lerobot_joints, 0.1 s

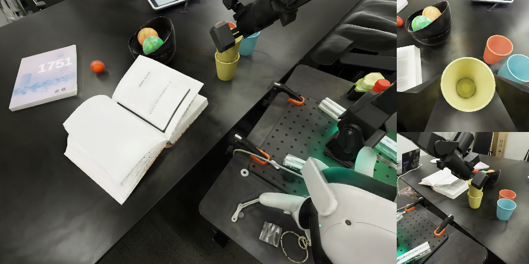R joints -11 87 52 -11 0 0, 402 -81 149, 69 -14 -71, -20 -98 0, 75. Camera 111 369 478, 38 -38 -84, -76 -65 -5
{"j1.pos": -11.4, "j2.pos": 86.8, "j3.pos": 52.5, "j4.pos": -10.8, "j5.pos": 0.0, "j6.pos": -0.1, "grip.pos": 87}

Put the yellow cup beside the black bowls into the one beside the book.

{"j1.pos": -11.5, "j2.pos": 89.1, "j3.pos": 48.9, "j4.pos": -5.0, "j5.pos": -0.1, "j6.pos": -0.1, "grip.pos": 81}
